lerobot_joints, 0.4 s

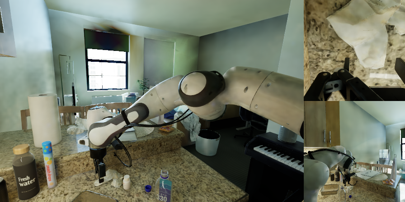R joints 10 73 32 -59 -37 124 -49, 666 364 31, -1 -1 -100, -100 -5 1, 74. Camera -4 465 539, 85 -49 -19, -49 -87 3
{"j1.pos": 9.7, "j2.pos": 73.0, "j3.pos": 32.4, "j4.pos": -59.5, "j5.pos": -36.6, "j6.pos": 124.0, "j7.pos": -49.1, "grip.pos": 84}

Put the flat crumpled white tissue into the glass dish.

{"j1.pos": 9.7, "j2.pos": 73.4, "j3.pos": 32.1, "j4.pos": -59.5, "j5.pos": -36.7, "j6.pos": 124.6, "j7.pos": -49.0, "grip.pos": 84}
